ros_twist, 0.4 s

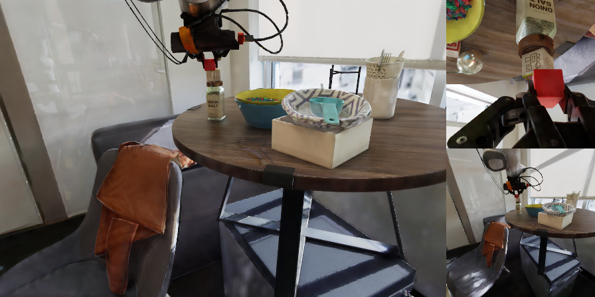R 660 -143 156, 59 39 -71, -56 83 -1, 29. Camera 70 -618 209, 74 56 -37, 59 -81 -5

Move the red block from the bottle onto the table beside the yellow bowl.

twist: {linear: {x: 0.000, y: 0.000, z: 0.000}, angular: {x: 0.00, y: 0.00, z: 0.00}}
gripper: {position: 0.000}
